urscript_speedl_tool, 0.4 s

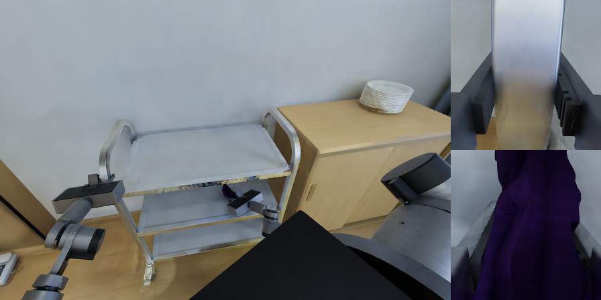R 18 824 669, -52 50 69, 80 0 60, 26. L -432 511 503, -20 35 91, 98 0 21, 25. Base. Head -37 38. Camera 569, -1 61 79, 100 1 0

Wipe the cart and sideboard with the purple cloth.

speedl(in_tool([0.005, 0.000, 0.000, 0.01, 0.01, -0.01]), a=5) # right
rq_move(74) # right
speedl(in_tool([-0.003, -0.006, 0.000, 0.01, 0.00, -0.02]), a=5) # left
rq_move(76) # left
set_base([0.000, 0.000, 0.000])
set_head([0.00, 0.00])
